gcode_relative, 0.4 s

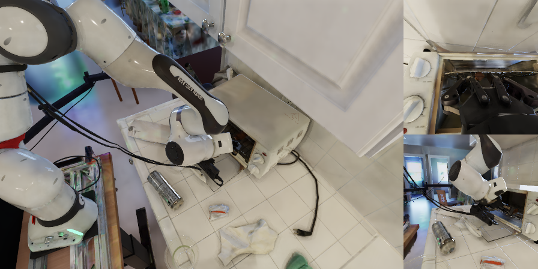R 635 41 79, 76 30 -57, -35 94 2, 41. Camera 327 -380 755, 23 57 -79, 93 -37 0

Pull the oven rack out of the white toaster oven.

G91 G1 X-37.3 Y-11.9 Z0.0 A0.0 B0.0 C0.0 S41.0
